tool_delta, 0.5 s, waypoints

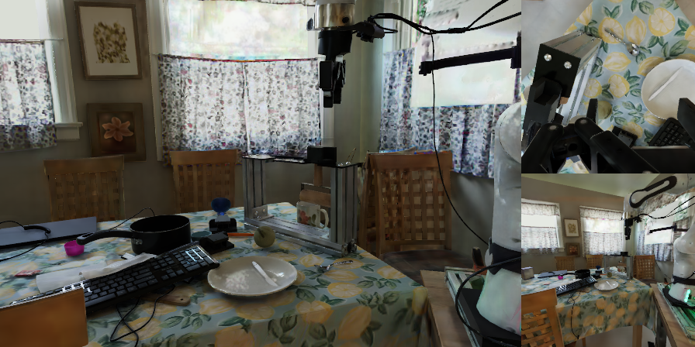R 176 -18 881, 1 99 14, -44 13 -89, 75. Camera 416, -1 17 99, 100 3 0

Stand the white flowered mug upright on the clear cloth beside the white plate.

R452393522497502500494
